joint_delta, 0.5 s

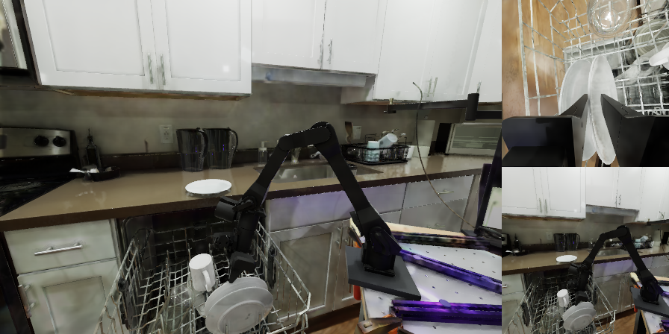R joints 4 121 60 -17 -23 -24, 369 93 -136, 16 41 -90, 53 -80 -27, 16. Camera 137 533 301, 36 -91 -22, -93 -36 0

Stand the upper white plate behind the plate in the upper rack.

R500432523408502501499
